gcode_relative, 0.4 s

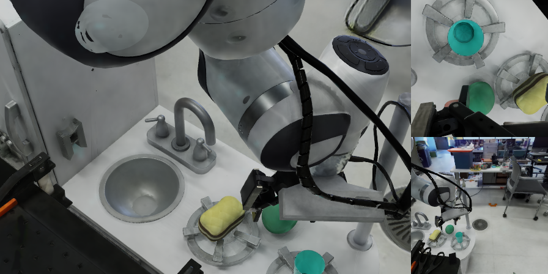R 582 -105 137, -8 13 -99, -71 69 15, 87. Camera 135 -335 878, 50 44 -75, 66 -75 0

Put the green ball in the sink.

G91 G1 X30.1 Y34.7 Z14.5 A-3.6 B-5.8 C-0.4 S87.4
